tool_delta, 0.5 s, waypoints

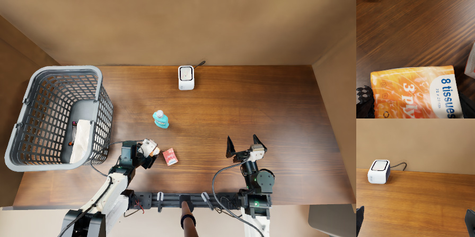R 267 701 180, -10 5 99, 100 0 10, 104. L -141 864 158, 39 78 48, 78 -1 -62, 76. Camera 885, 0 93 36, 100 0 0

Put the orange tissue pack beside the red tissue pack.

R500500500500500500500 L501500500499501500520
